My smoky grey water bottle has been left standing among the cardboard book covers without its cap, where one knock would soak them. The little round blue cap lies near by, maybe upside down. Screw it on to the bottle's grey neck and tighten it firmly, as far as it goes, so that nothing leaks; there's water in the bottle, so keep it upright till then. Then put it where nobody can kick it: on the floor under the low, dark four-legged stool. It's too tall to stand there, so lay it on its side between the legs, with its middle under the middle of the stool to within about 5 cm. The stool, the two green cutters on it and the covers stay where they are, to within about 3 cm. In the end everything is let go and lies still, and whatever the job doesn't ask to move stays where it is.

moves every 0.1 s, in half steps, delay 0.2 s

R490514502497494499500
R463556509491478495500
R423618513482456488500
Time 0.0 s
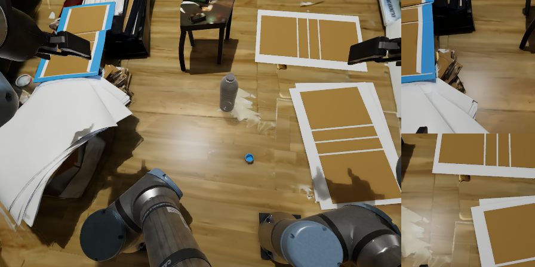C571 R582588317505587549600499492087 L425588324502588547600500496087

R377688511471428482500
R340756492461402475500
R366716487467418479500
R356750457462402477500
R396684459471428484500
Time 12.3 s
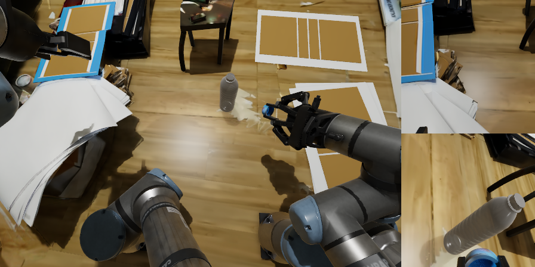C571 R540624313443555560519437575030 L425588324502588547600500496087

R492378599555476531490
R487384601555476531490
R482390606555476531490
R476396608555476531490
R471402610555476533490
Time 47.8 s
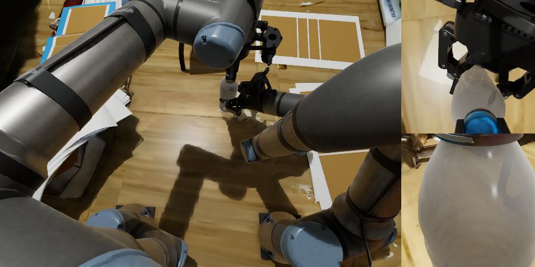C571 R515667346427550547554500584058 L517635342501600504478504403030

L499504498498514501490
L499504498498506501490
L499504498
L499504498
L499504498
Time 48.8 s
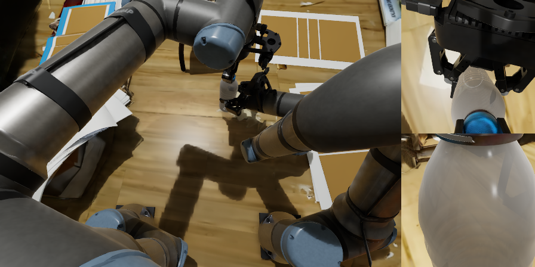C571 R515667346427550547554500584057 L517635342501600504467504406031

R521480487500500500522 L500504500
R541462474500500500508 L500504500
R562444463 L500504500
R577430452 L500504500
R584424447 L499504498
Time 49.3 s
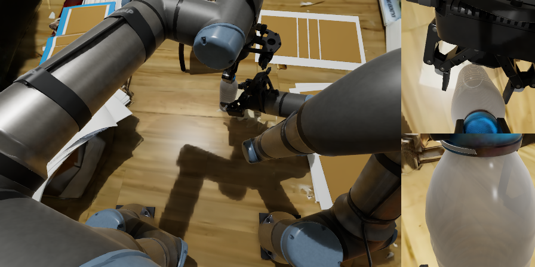C571 R517664344427550547554500584087 L517635342501600504467504406031

R588420445 L499504498
R589420443 L499504498
R589420443 L499504498
R589420443 L499504498
R589418443 L499504498
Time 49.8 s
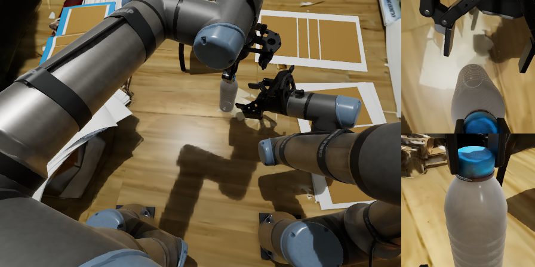C571 R530652336427550547554500584087 L517635342501600504467504406031

R568438456 L499504498
R546458470 L499504498
R527478482 L499504498
R514490492 L499504498
R507496497 L499504498
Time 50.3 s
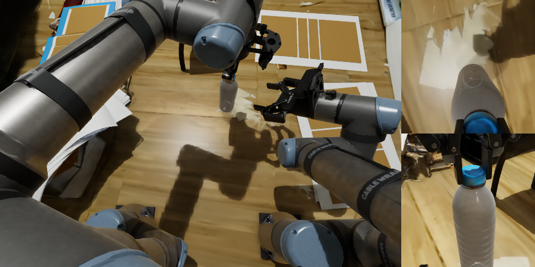C571 R540642330427550547554500584087 L517635342501600504467504406031

R504498498 L499504498
L499504498
L499504498
L496480500500484500490
L492454501500470500490
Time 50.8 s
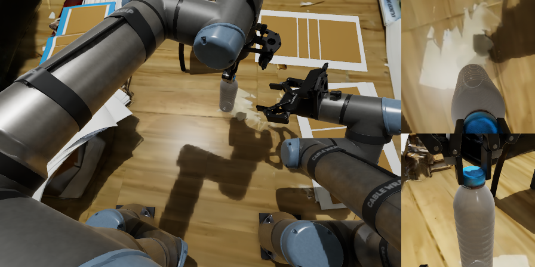C571 R541641329427550547554500584087 L517635342501600504467504406031

L484432503500456500490
L476412506501446502490
L466406506501440502490
L459404506501438502490
L451406508500436500490
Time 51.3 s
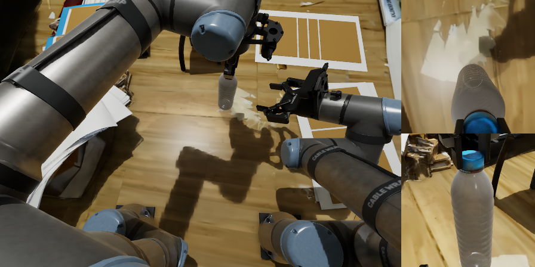C571 R541641329427550547554500584087 L515628342500600504485504401031

L447408509500436500490
L457430507500452500490
L469452504500466500490
L482472503500480500490
L490484502500490500490
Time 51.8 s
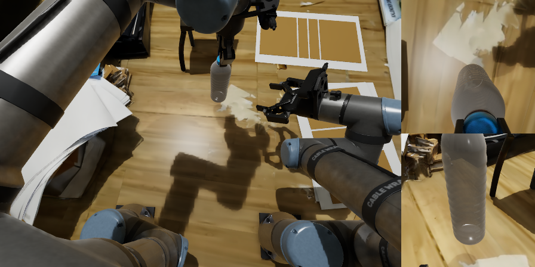C571 R541642329427550547554500584087 L509615344499600503514504401031

L496490500
L498494501
L498496501
hold
hold
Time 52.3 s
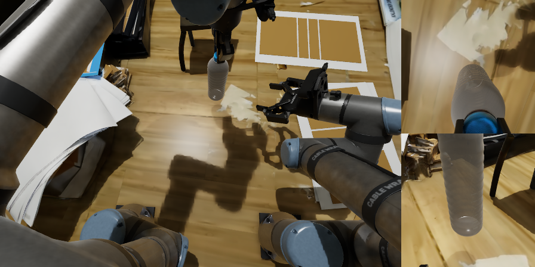C571 R541641329427550547554500584087 L508613344499600503518504402031

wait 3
L501502502502498499490
L500508504506494498490
L497514512509484496490
L493526520515474494490
L488534527520464491490
L484540533527454486490
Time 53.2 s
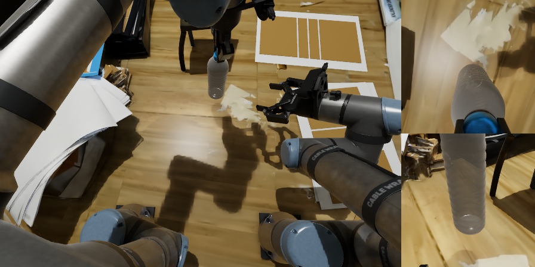C571 R541642329427550547554500584087 L507614345499600506522506403031

L479546537532444482490
L474548537536436478490
L469550535539430475490
L463548531541426469490
L461546525542424465490
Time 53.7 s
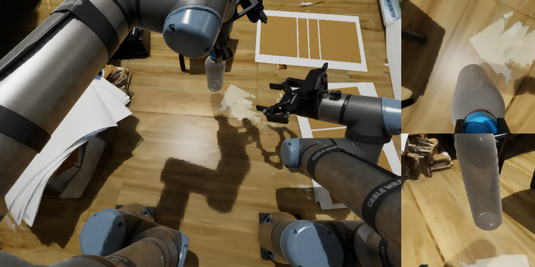C571 R541642329427550547554500584087 L505620350504597522548518414031

L457542516542424460490
L454536509541424459490
L452532499540426457490
L452526490540430455490
L454522483537436454490
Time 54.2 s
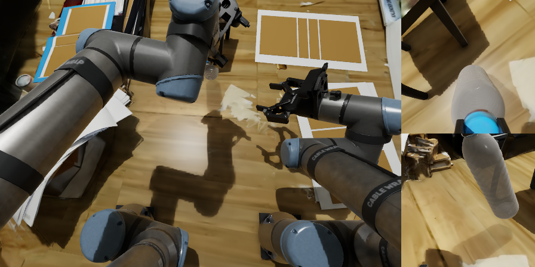C571 R541641329427550547554500584087 L498626353508589545581521445031

L455516476535442455490
L458512472532450458490
L464508472527458462490
L472506475522466469490
L481504480515476479490
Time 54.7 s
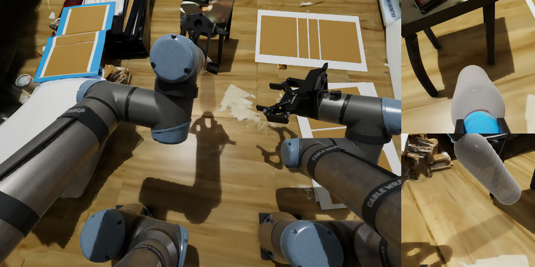C571 R541641329427550547554500584087 L492629351510576564597508476031

L487504486509484485490
L492502491506492493490
L496502495503496497490
L497502497
hold
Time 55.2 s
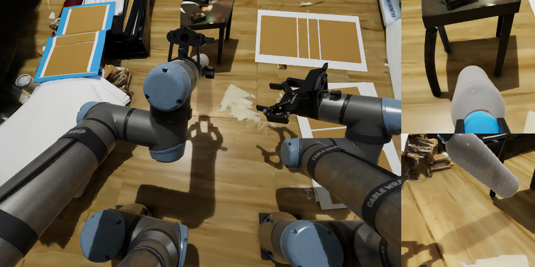C571 R541641329427550547554500584087 L489629348510571570599500486031

hold
hold
hold
hold
hold
hold
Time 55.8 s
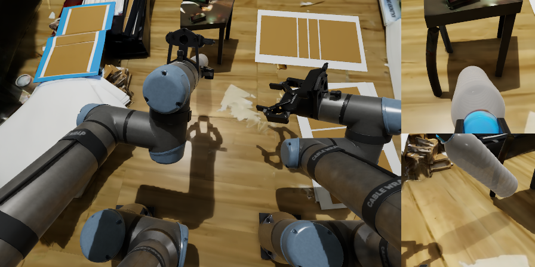C571 R541641329427550547554500584087 L489630348510571570599500486031

hold
hold
hold
hold
hold
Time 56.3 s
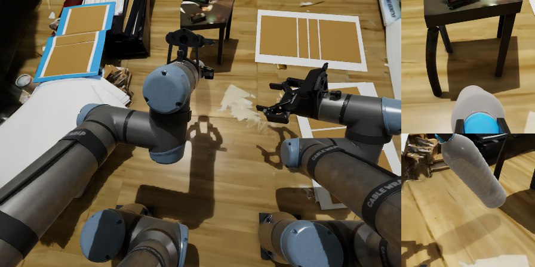C571 R541641329427550547554500584087 L489630348510571570599500486031

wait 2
L501508508502500499490
L503518516504500498490
L506526524506500499490
L505526522
L504530524506500499490
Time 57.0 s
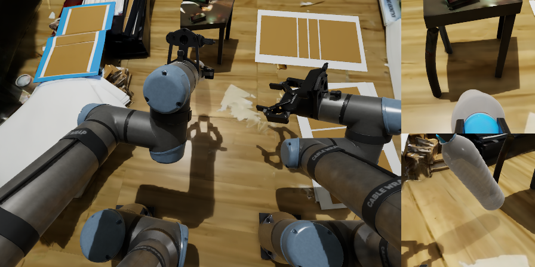C571 R541641329427550547554500584087 L489630349510570571599500486031

L504532524508500499490
L505536526508500499490
L505532522506500499490
L503532523506500499490
L504534524506500499490
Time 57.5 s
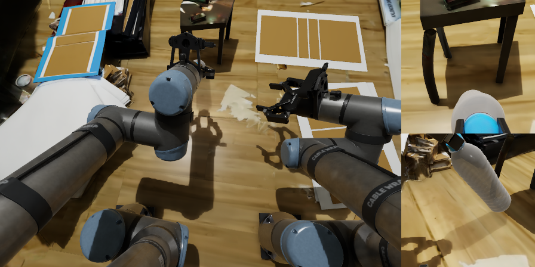C571 R541641329427550547554500584087 L490635353510567573599500486030

L504536524508500499490
L504532520506500499490
L505534522508500499490
L503536523508500499490
L504538524508500499490
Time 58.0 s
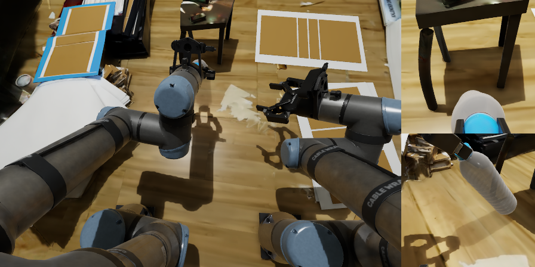C571 R541641329427550547554500584087 L491640357511565576599500486030

L504532520506500499490
L504534520
L504538520
L502542521
L503536518
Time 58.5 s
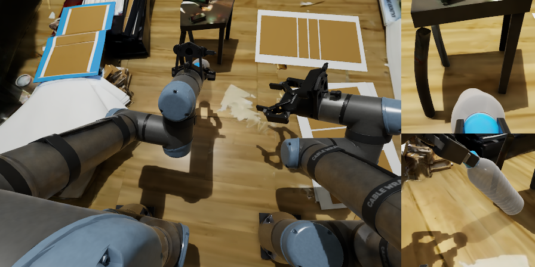C571 R541641329427550547554500584087 L491644360511562578599500486031

L503536518
L502538521
L503540523
L502536519
L502538521
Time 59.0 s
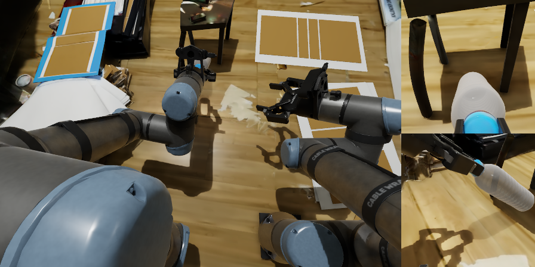C571 R541641329427550547554500584087 L492649363511562578599500486031

L502538521
L503542523
L503536518
L503536518
L503538518
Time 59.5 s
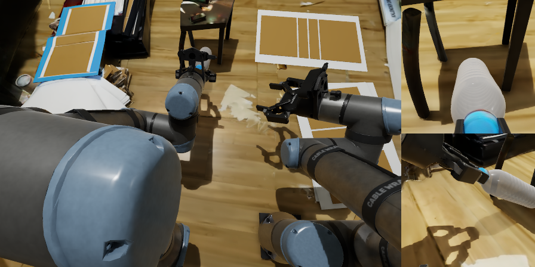C571 R541641329427550547554500584087 L492655366511562578599500486031

L504540520
L503536518
L503538518
L502538519
L502542521
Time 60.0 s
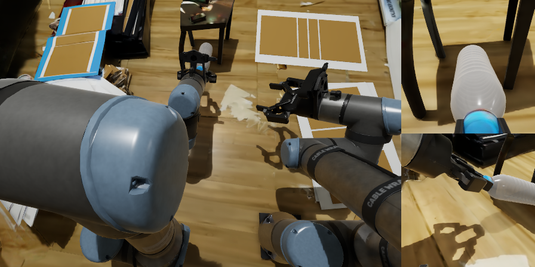C571 R541641329427550547554500584087 L493660369511562578599500486031

L501536517
L502536519
L502538519
L502540521
L503534518
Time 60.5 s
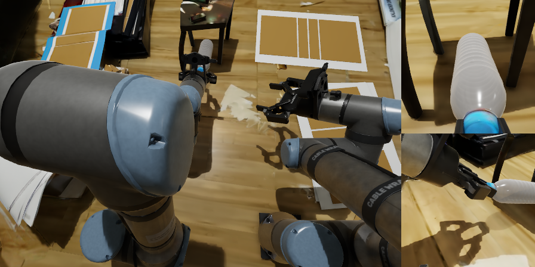C571 R541641329427550547554500584087 L493665372511562578599500486031

L504536520
L502538521
L503540523
L502534519
L502534521
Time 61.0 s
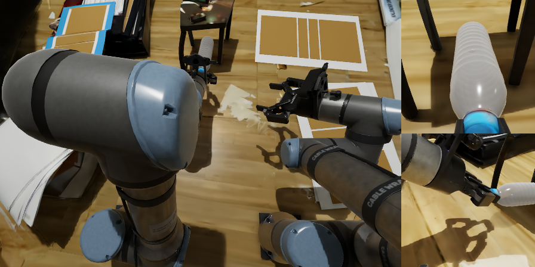C571 R541641329427550547554500584087 L494671375511562578599500486031

L503534523
L503534523
L503534523
L503530523
L502528521
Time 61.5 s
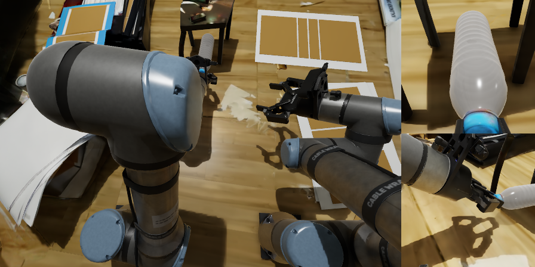C571 R541641329427550547554500584087 L494675378511562578599500486030

L502524521
L502522519
L502520519
L501518517
L502516514
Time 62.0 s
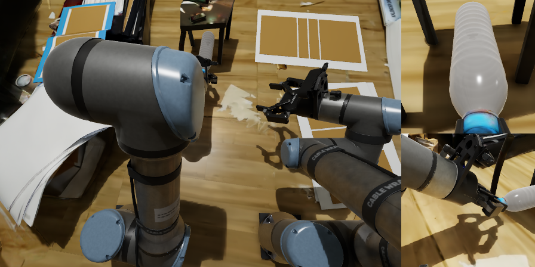C571 R541641329427550547554500584087 L495679381511562578599500486030

L501514513
L501512513
L501510513
L501510513
L500508511
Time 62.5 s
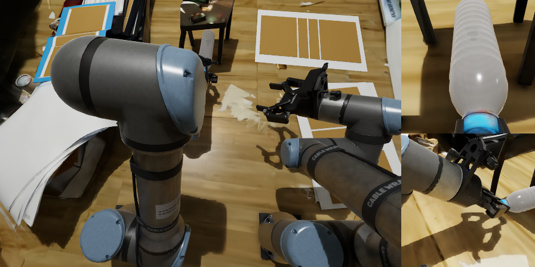C571 R541641329427550547554500584087 L495681383511562578599500486030

L500508511
L501508508
L501508508
L501508508
L501508506
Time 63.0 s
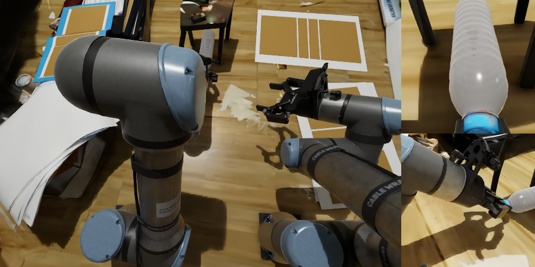C571 R541641329427550547554500584087 L495681385511562578599500486030

L501508506
L501508506
L501508506
L501508506
L501508506
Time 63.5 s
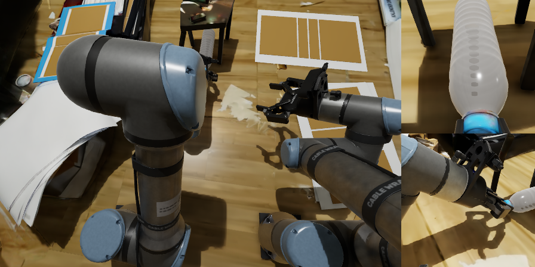C571 R541641329427550547554500584087 L495682386511561578599500486030

L499508507
L501506506
L500506504
L499506503
L498506501
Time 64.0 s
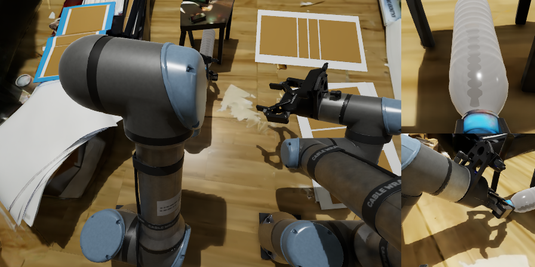C571 R541641329427550547554500584087 L495682387511561578599500486030

L498506501
L500504500
L499504498
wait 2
L499502498500500500525
L499502498500500500525
L499502498500500500525
L499502498500500500525
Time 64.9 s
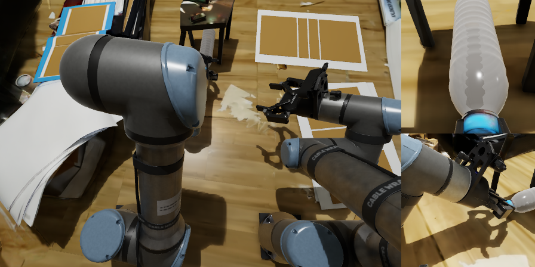C571 R541641329427550547554500584087 L495683387511562578599500486030

L498478479500500500524
L494452459500500500507
L492428440
L492410430
L491402421
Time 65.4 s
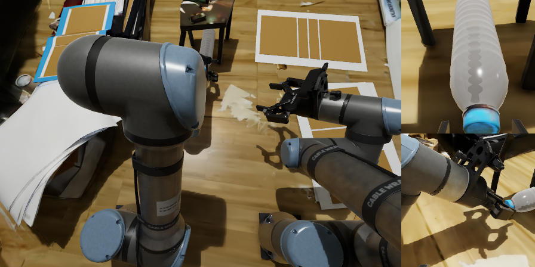C571 R541641329427550547554500584087 L495680385511562578599500486055

L490400420
L489398418
L488398416
L490398415
L490398415
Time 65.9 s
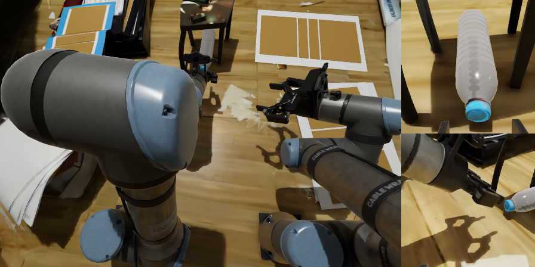C571 R541641329427550547554500584087 L493666373511562578599500486055

L492422434
L494446455
L497468473
L498482486
L501490493
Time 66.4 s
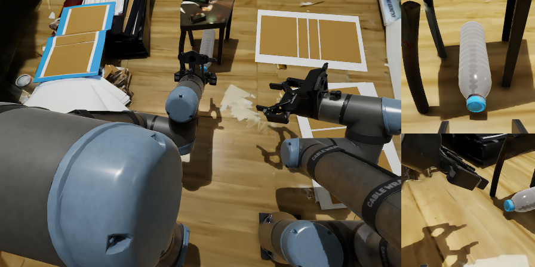C571 R541641329427550547554500584087 L492654363511562578599500486055

L500494496
hold
hold
hold
L501504502
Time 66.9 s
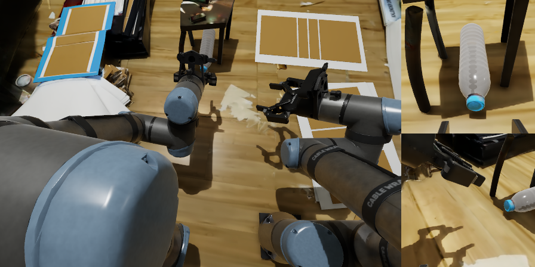C571 R541641329427550547554500584087 L492653362511562578599500486055

L501504502
L501504502
hold
hold
hold
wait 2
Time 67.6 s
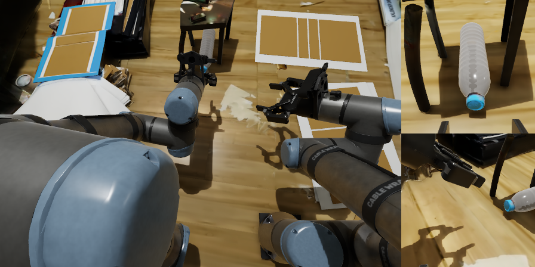C571 R541641329427550547554500584087 L492653362511562578599500486055

hold
hold
hold
hold
hold
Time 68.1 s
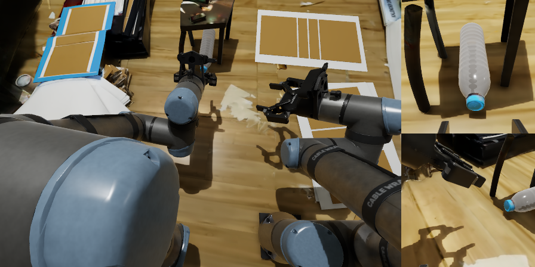C571 R541641329427550547554500584087 L492653362511562578599500486055

hold
hold
hold
hold
hold
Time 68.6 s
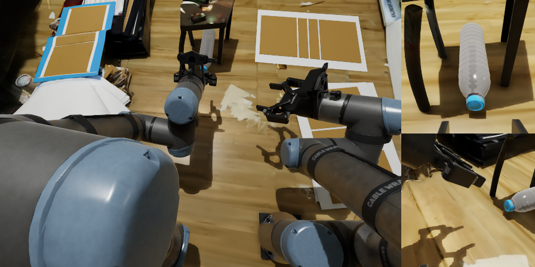C571 R541641329427550547554500584087 L492653362511562578599500486055

hold
hold
hold
hold
hold
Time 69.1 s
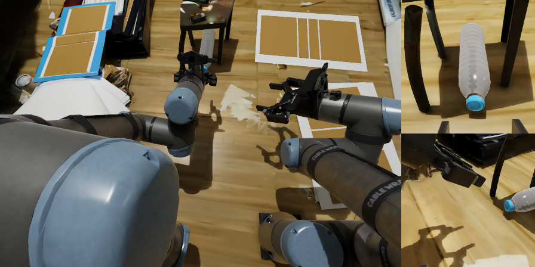C571 R541641329427550547554500584087 L492653362511562578599500486055

done
